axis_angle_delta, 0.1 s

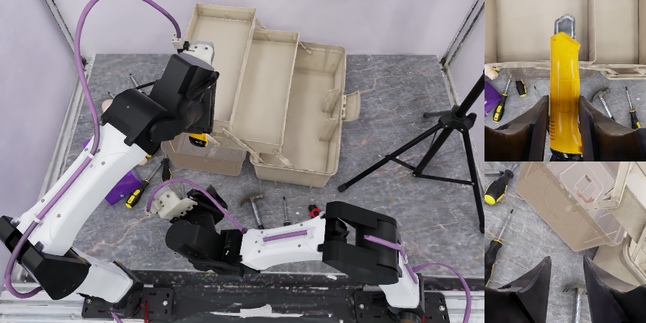R 222 136 130, 94 27 -23, 35 -72 59, 36. L 308 127 313, 74 -13 -66, -16 -99 1, 28. Camera -169 17 962, 50 3 -87, 2 -100 -3

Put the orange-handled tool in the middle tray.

right position: 1.0 -4.2 -0.5; rotation: 0.38 0.63 -0.68 8.8
left position: 2.3 -3.5 2.2; rotation: 0.18 -0.98 0.01 3.1; gripper: 0.0
